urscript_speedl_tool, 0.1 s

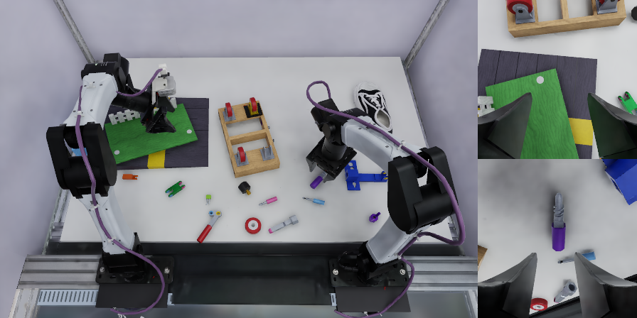R 217 895 447, 9 99 12, 73 2 -68, 45. L -203 795 572, 82 57 11, 13 0 -99, 66. Camera 955, -2 88 48, 100 2 0

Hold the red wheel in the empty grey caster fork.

speedl(in_tool([0.000, 0.000, 0.000, 0.00, 0.00, 0.00]), a=5) # right
rq_move(122) # right
speedl(in_tool([0.000, 0.000, 0.000, 0.00, 0.00, 0.00]), a=5) # left
rq_move(60) # left
